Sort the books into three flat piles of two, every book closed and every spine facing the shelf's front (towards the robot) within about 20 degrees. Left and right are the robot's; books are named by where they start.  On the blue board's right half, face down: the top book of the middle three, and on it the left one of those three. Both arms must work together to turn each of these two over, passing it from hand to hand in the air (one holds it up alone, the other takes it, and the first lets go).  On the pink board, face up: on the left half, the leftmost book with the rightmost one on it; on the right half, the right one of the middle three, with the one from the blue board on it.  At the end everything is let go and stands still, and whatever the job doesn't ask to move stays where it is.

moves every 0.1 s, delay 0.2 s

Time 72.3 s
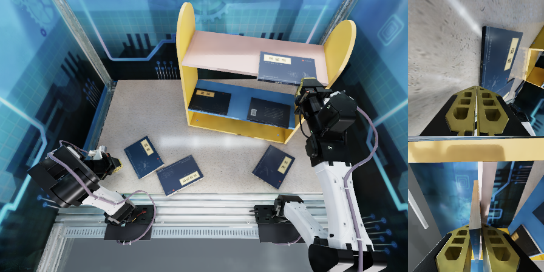C560 R579609368500500600500600500009 L407704331551579534566438544000

R502507498
R502507498
R502507498
R502507499
R502506500
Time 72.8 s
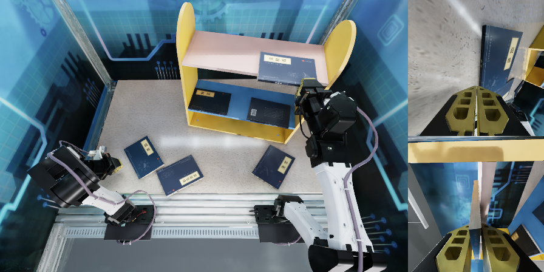C560 R579609367500500600500600500009 L407704330552579534565438544000

R501506501
R501506501
R501506501
R501506501
R501506501
R501506501
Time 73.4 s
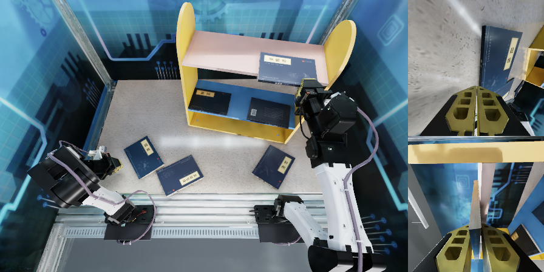C560 R579609367499500600500600500009 L407704330551579534566438544000

R501506501
R501506501
R501505501
R500504501
R500504501
R501504501
R501504501
R500504501
R500504501
R501504501
R501504501
R500504501
R500504501
R501504500499500500537
R500503500499500500537
R500500500500500500527
R500488500505500499500
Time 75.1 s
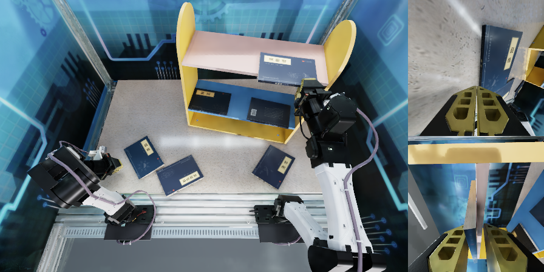C560 R579614367500507600499600493044 L407704330551579534566438544000

R500487500506500499500
R500488500506500499500
R500488500506500499500
R500488500505500499500
R500488500505500499500
R500488500505500499500
R500488500505500499500
R499489499505499499500
R499489499505499499500
